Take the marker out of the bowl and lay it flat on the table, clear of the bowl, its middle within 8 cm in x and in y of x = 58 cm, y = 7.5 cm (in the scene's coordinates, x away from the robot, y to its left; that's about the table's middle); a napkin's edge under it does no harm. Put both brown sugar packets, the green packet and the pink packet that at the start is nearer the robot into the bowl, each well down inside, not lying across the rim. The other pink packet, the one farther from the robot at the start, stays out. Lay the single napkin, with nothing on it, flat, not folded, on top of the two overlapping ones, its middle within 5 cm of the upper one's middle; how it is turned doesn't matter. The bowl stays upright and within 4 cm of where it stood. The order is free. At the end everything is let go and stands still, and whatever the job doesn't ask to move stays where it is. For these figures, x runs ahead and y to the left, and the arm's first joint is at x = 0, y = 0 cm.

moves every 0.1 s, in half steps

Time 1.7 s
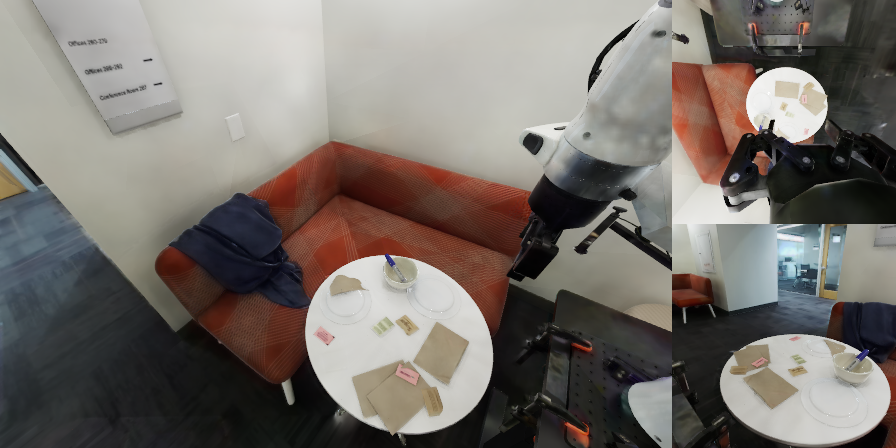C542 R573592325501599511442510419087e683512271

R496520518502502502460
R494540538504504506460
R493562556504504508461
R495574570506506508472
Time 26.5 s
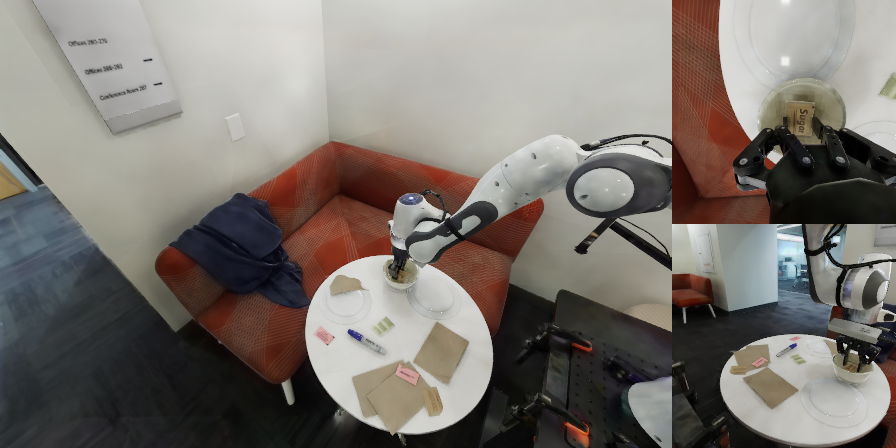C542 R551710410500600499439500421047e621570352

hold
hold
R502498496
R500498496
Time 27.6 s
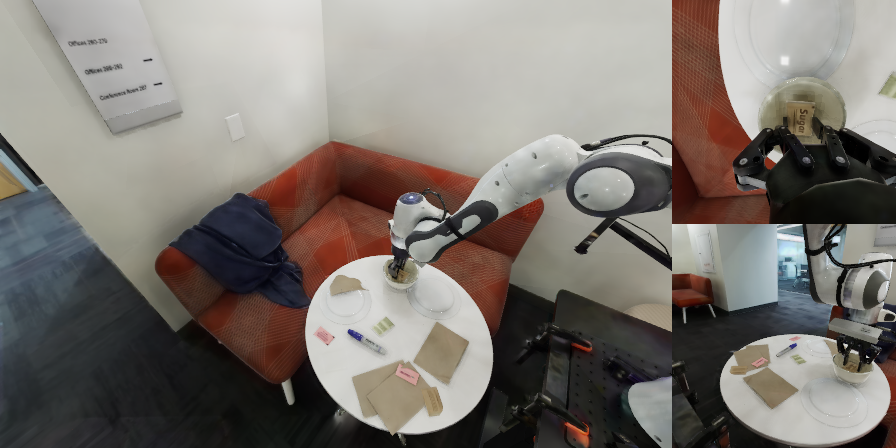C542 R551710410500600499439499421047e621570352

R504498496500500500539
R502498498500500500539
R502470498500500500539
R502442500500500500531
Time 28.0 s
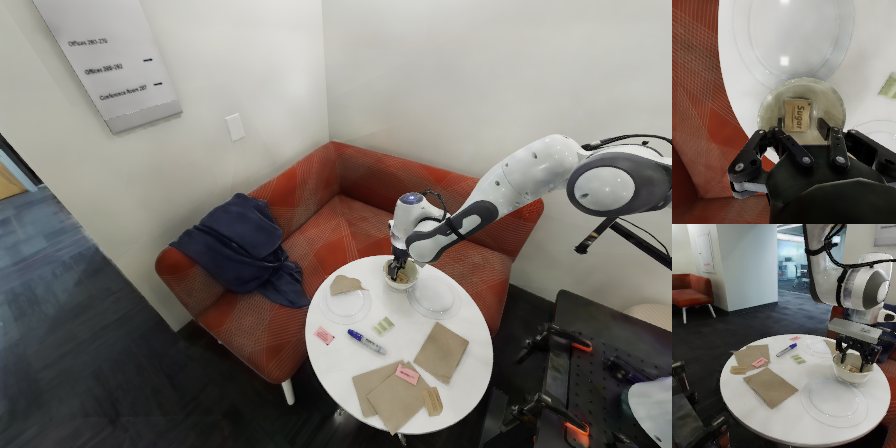C542 R551709410500600499439499421068e622569352

R504402490500494500522
R508370476500486498513
R515390444500482496500
R523422414500480494500
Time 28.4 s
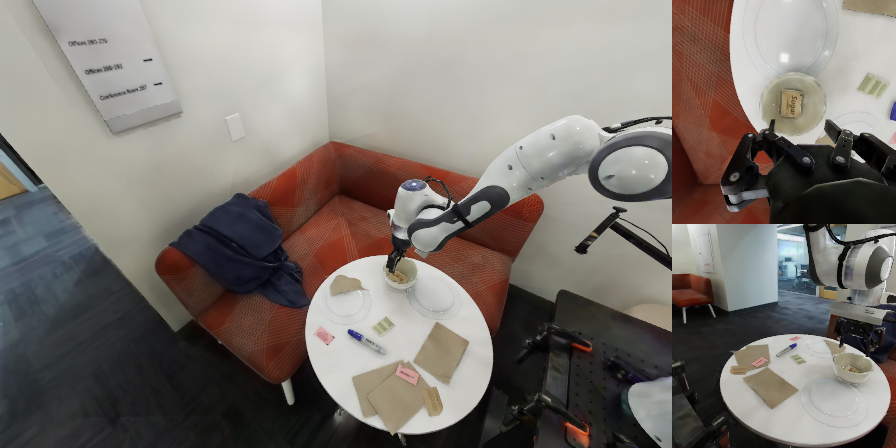C542 R548696408498600500444499417086e624560349

R529458394500480494500
R529484388500480494500
R527496392502482496500
R523498396502482498500
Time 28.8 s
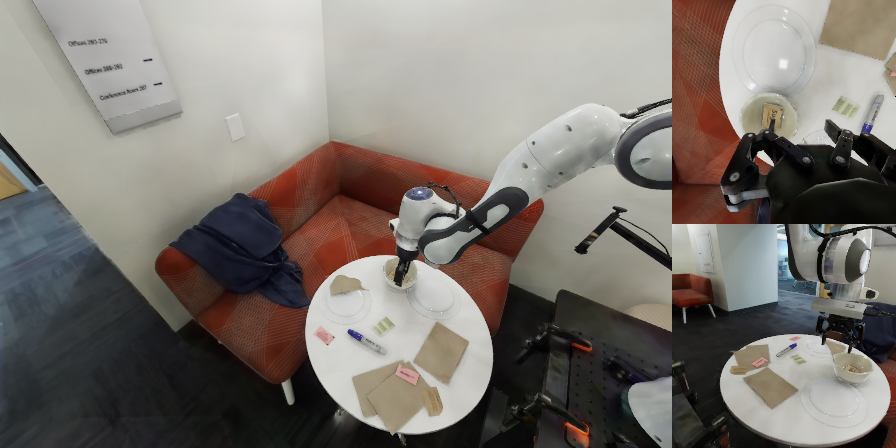C542 R551695392500600498453498412086e625552345

R517492428504488498500
R515490430504490498500
R513490428506488498500
R513494418506488500500
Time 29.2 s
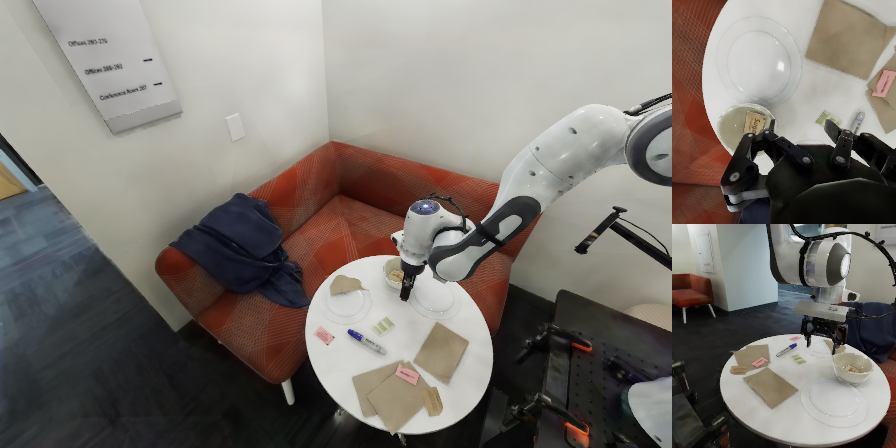C542 R552696380500600498461498408086e624548342

R511492438506492500500
R513492436506492498500
R513492434506492498500
R513494424508490498500
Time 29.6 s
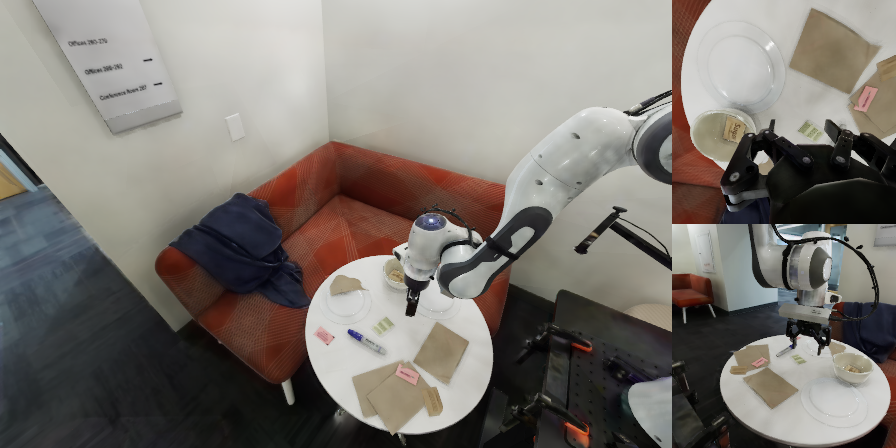C542 R552698367500600497469497405086e623546340

R511492444508494498500
R511492442508494498500
R511492440508492500500
R511494428508490500500
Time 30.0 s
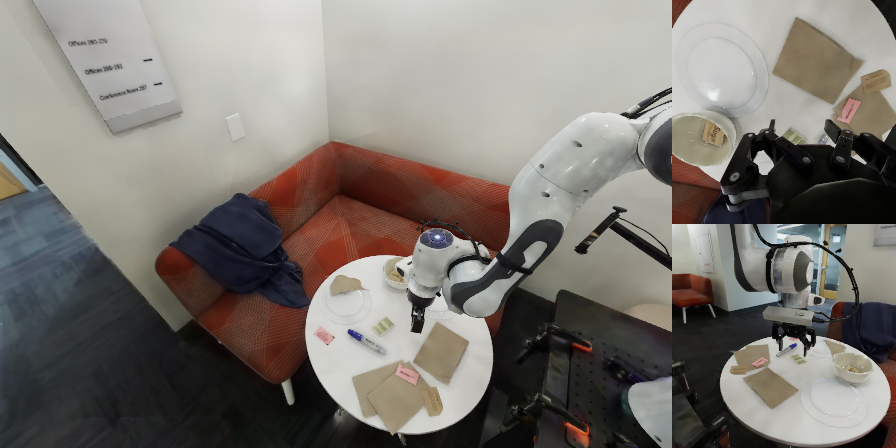C542 R553700356500600498476498403086e620544336

R509492448506494500500
R509492444506494500500
R507492442508492500500
R509494430508490500500
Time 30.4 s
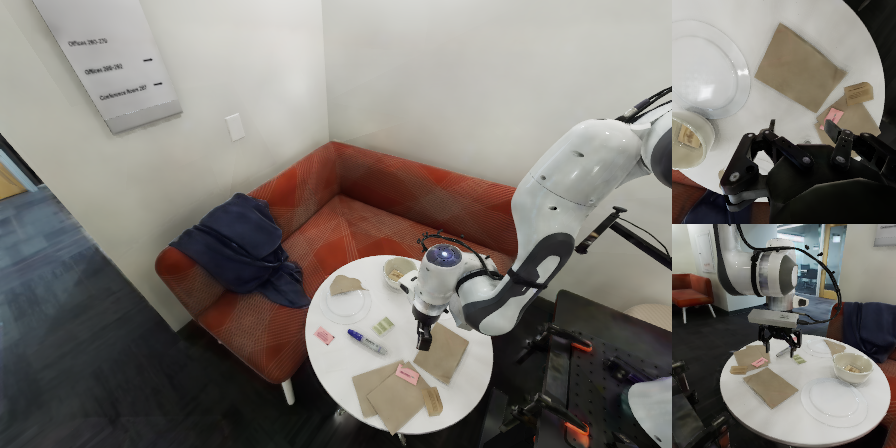C542 R554702345500600498484498401086e617543332

R505492448508494500500
R505492444508494500500
R503492442508494500500
R505494432508492500500
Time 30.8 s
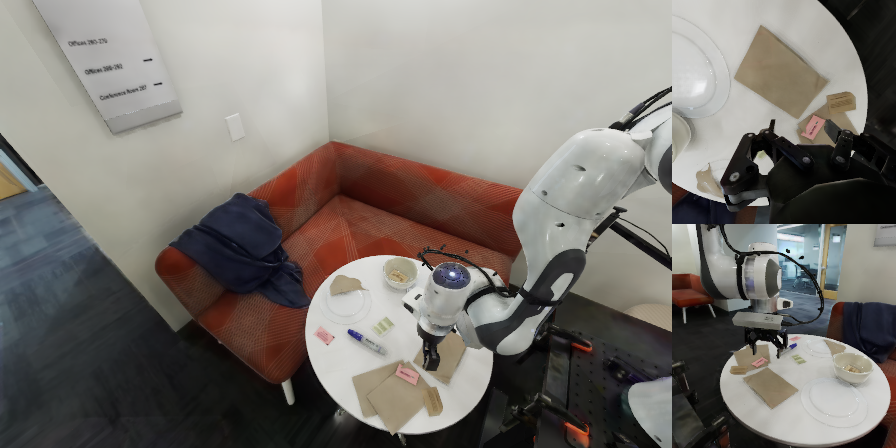C542 R555704333501600498491499400086e614543327

R504492450506494500500
R501492448506494502500
R501494444508492502500
R503496434508490502500
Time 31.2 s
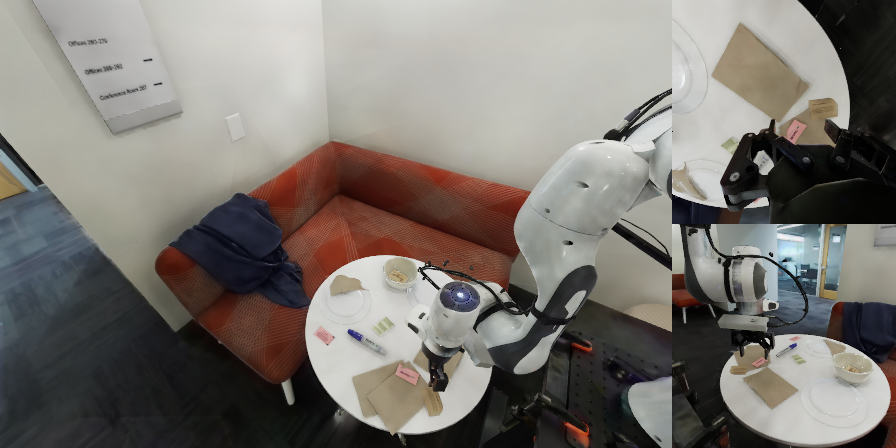C542 R556706322501600499498499400086e610543322

R502494450508494502500
R499498448506494502500
R497504448506492502500
R498506450506492502500
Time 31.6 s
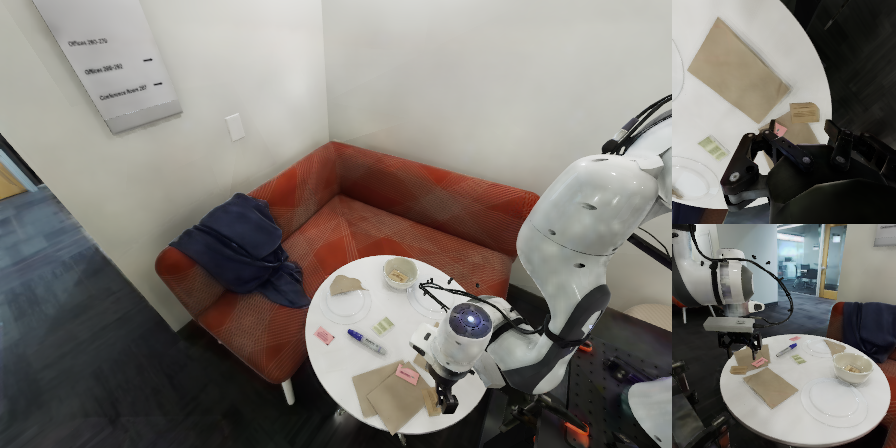C542 R558707311501600499505499400086e606543315

R496524466506494502500
R494536482506496502500
R492544498504496502500
R488542506
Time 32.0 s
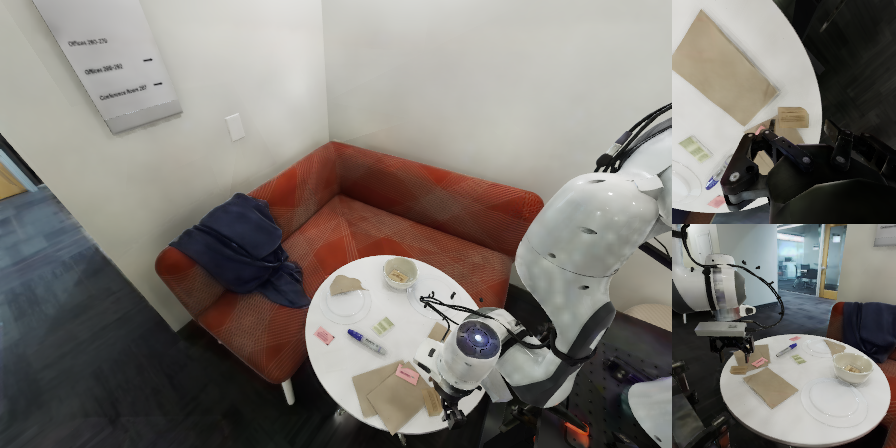C542 R560711306501600500511500401086e602545310

R482540512
R478534516506502504500
R476530516506502504500
R476528514506504502500
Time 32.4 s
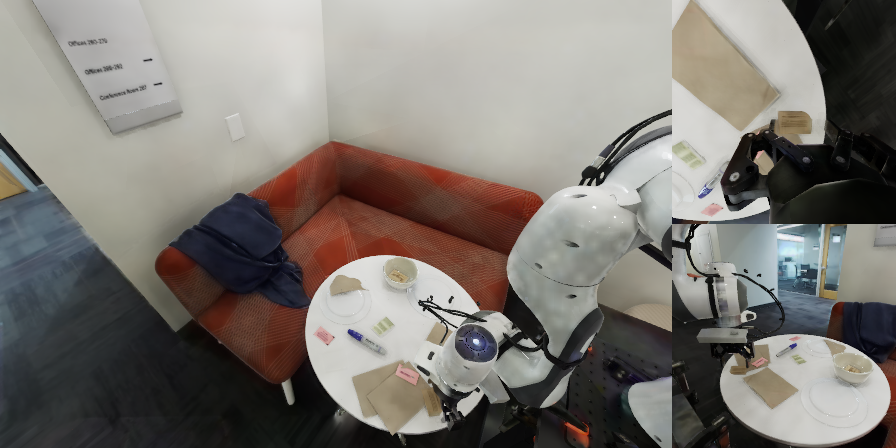C542 R560715306501600500512500401086e599549310

R476526512506504502500
R478524512504504504500
R478520514504506504500
R480516514504506504500
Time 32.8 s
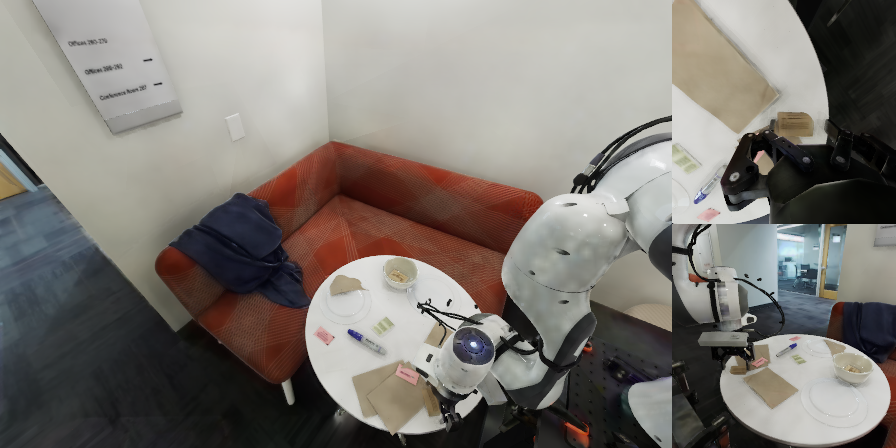C542 R559718306501600500512499401086e598551310

R480510514506506502500
R480506512506504502500
R480504512506504502500
R480504512506504502500
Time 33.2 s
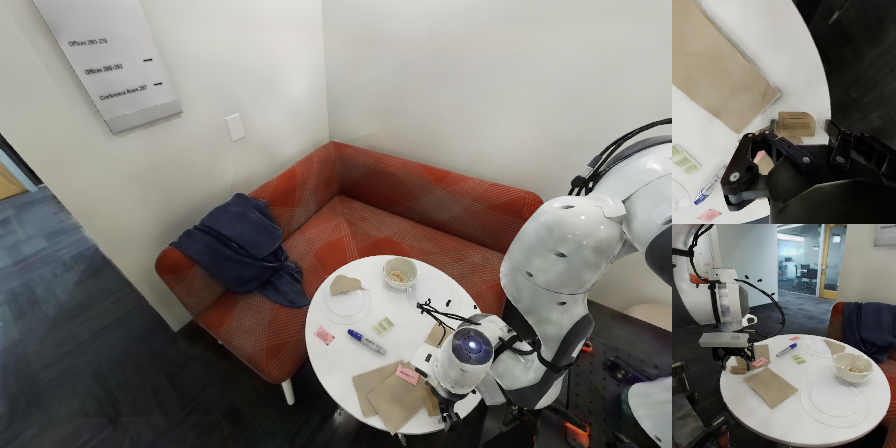C542 R559719307501600500511500401086e597552309

R484504510504504502500
R490504506
R496504504
hold
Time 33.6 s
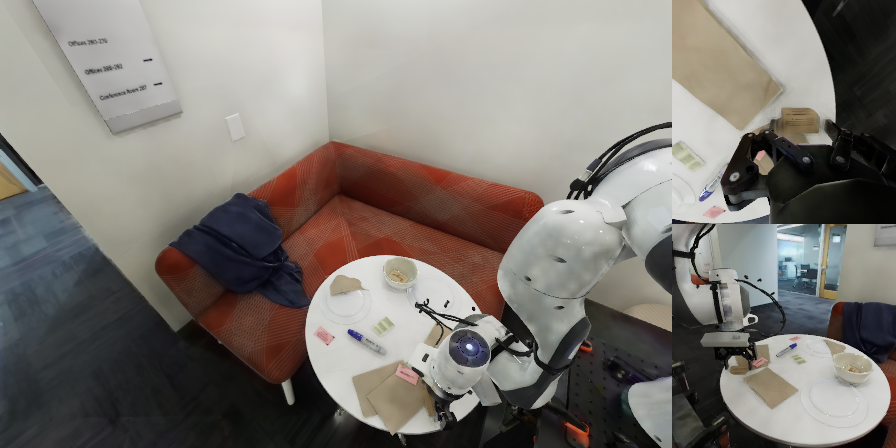C542 R557719308500600502510502400086e596553308

hold
hold
hold
hold
R500498498500500500460
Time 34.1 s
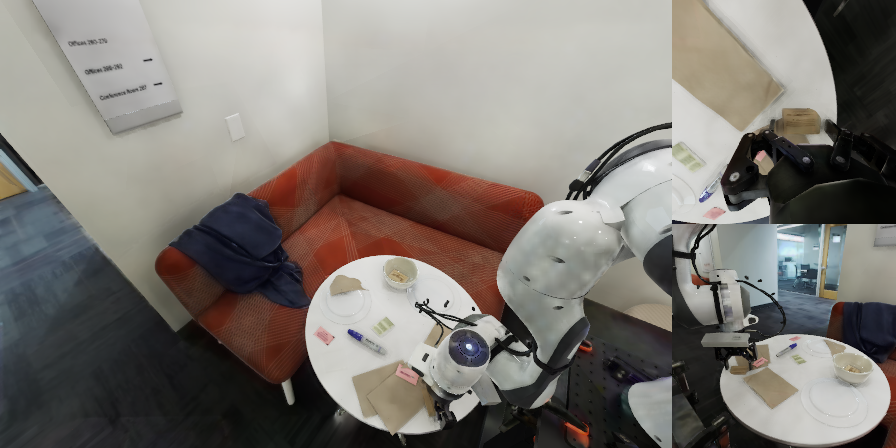C542 R557719308500600502510502400084e596553308

R500498498500500500460
R500498498500500500460
R500498498500500500460
R504502500500500498460
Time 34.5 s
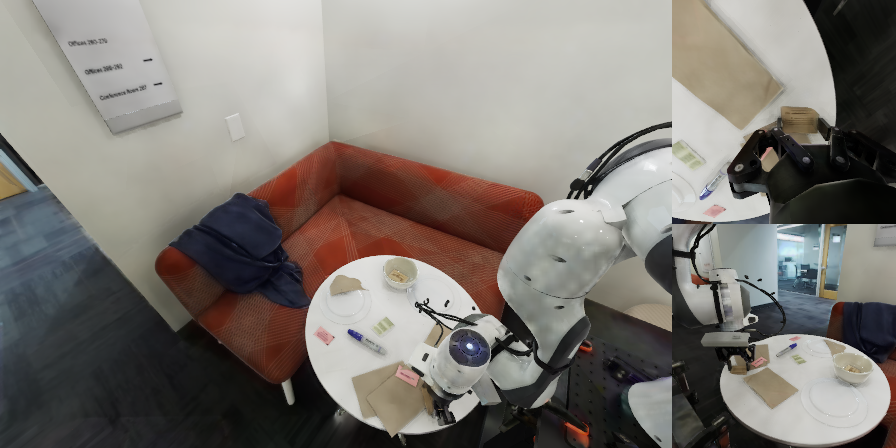C542 R556719308500600502510502401065e596553308

R504502500500500498460
R504502500500500498460
R504502500
R504502500
R504502500
R504502500
R504502500
R504502500
R504502500
R504502500
R504502500
R504502500
R504502500
R504502500
R504502500
R504502500
R504502500
R504502500
R504502500
R504474504
R504444506500498498490
R504402524500494498490
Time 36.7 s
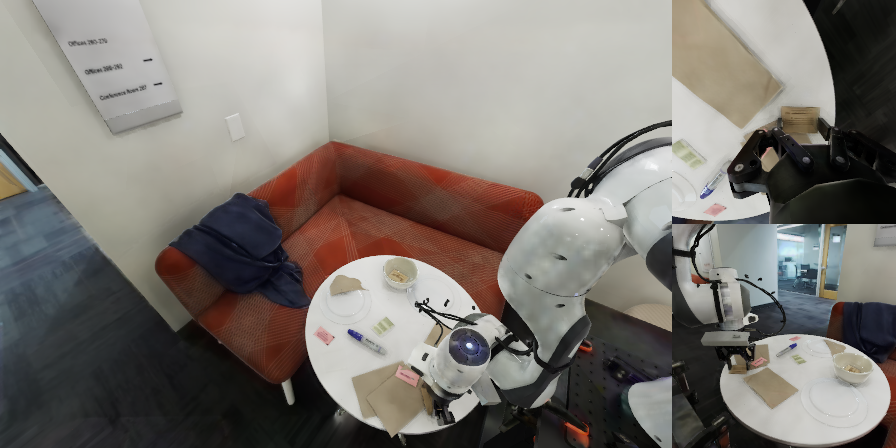C542 R556717307499600501509502400065e598551309

R506364542500490498490
R511354580500486498490
R517358610500484498490
R523394618500484496490
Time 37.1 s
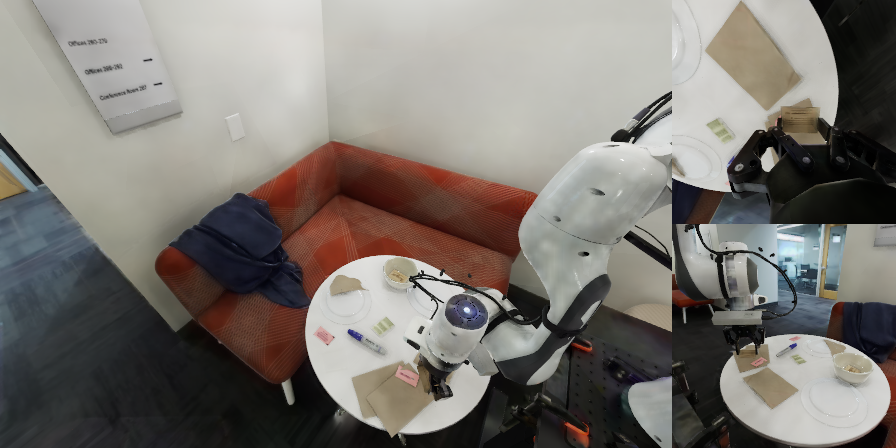C542 R553701319498600502514502401065e610540318

R525430610500486496490
R523456594498486496490
R517474558498488496490
R507478558498488496490
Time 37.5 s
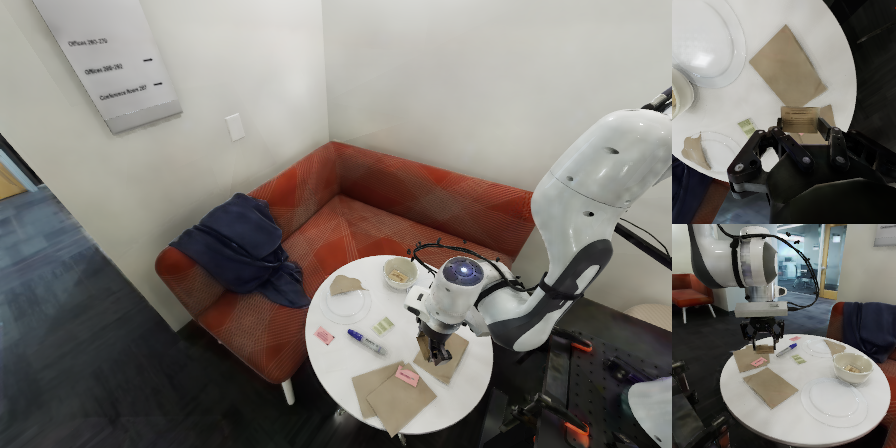C542 R556695334498600502518502402065e619536326

R501480566498488496490
R495478582498488496490
R497482568498490496490
R497486572498490498490
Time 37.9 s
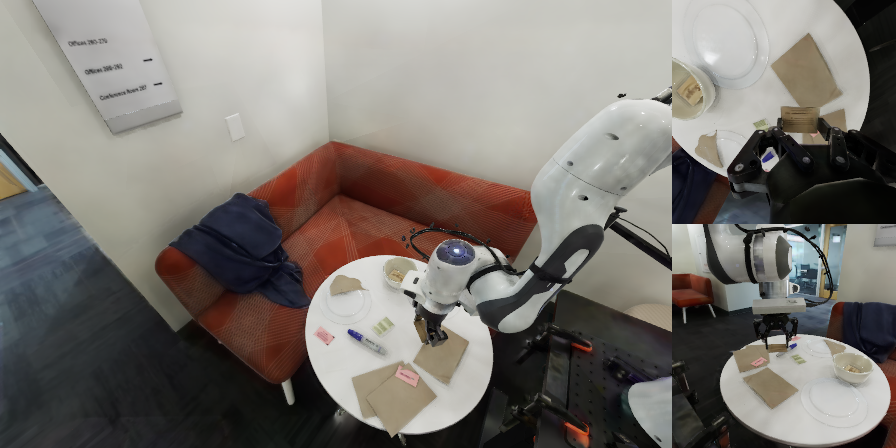C542 R556693346499600503522503402065e623536330

R495490574496488498490
R493492582496488498490
R493494566494490498490
R493494570494490498490
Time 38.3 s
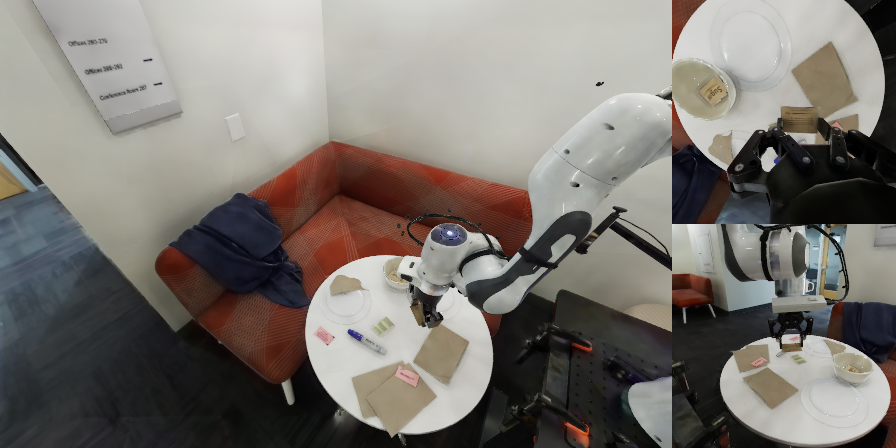C542 R556691357499600503525503403065e626538334

R491494572494490498490
R489492584494488498490
R489494566494490498490
R489494570494490498490
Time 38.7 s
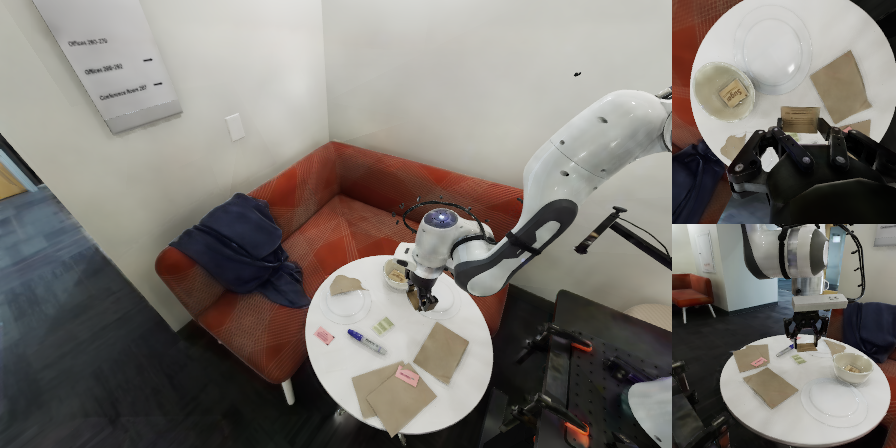C542 R555691369500600503528503404065e628540338

R489496572494488498490
R489494582494488500490
R489494566492490500490
R491494568492490500490
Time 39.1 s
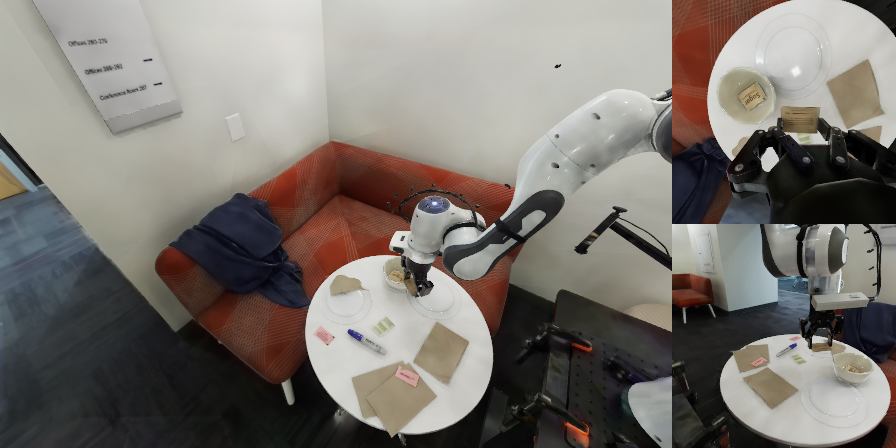C542 R555690381500600503531503405065e630543342

R489494572492490500490
R487494582492488500490
R487494566492490500490
R487496570492490502490
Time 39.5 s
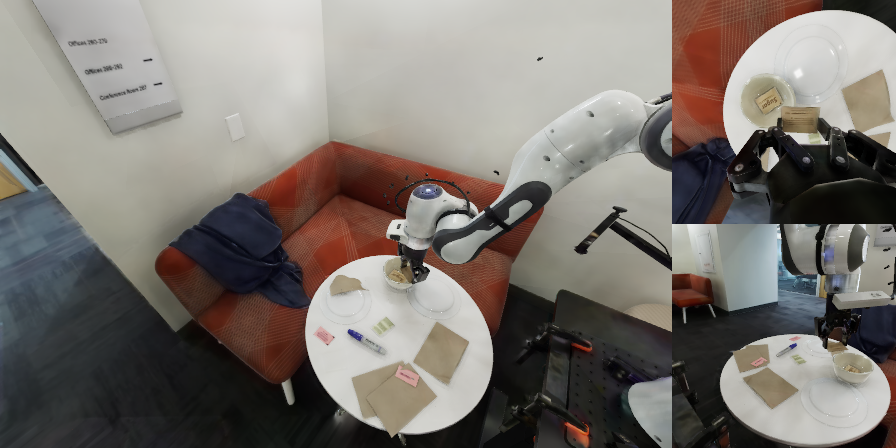C542 R554689393501600503535503406065e631547346

R487496572492490502490
R487496582492488502490
R487496566492490502490
R487526552492490502490
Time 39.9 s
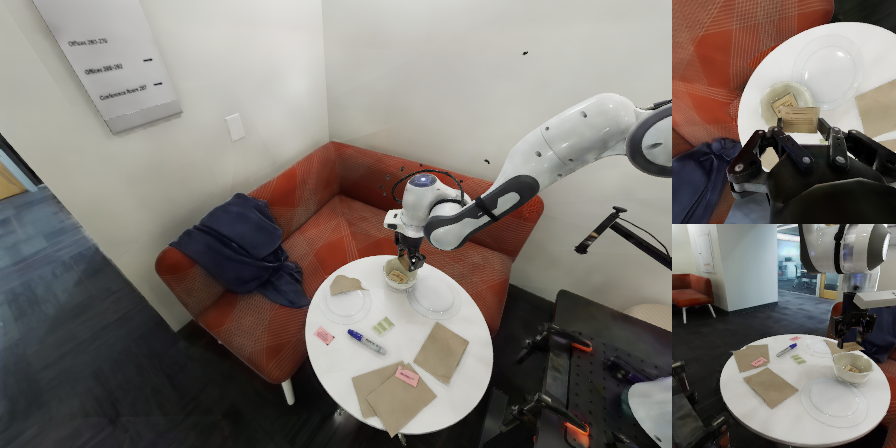C542 R554688405501600503538503407065e631552350

R486554538492488502490
R486562526490488502490
R490570516492490500490
R494564512494492500490
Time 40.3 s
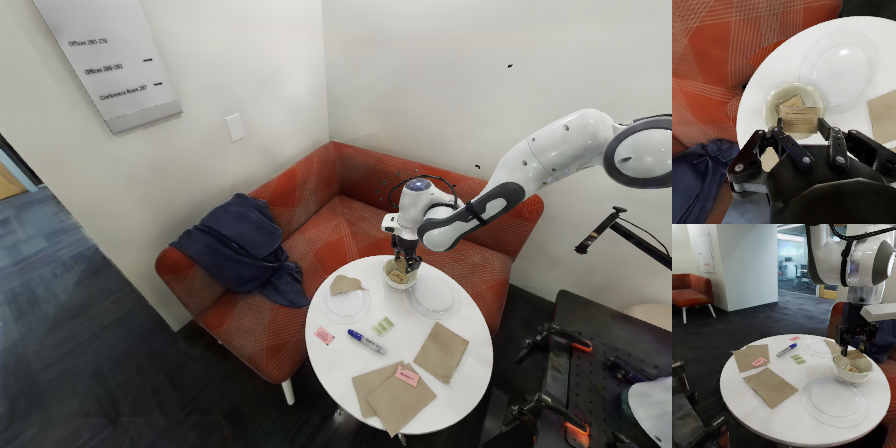C542 R553697407500600500540500408065e630560353

R496556508496492500490
R494544508498492500490
R492534508500492500490
R490526510502492502490
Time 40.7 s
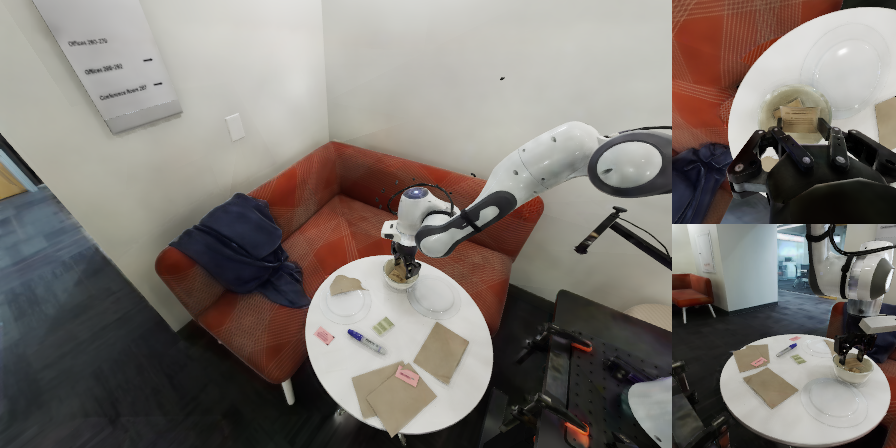C542 R554704407501600498541498409065e629565355

R490522510502494502490
R490520510502494502490
R492520510502494502490
R492520510502494502490
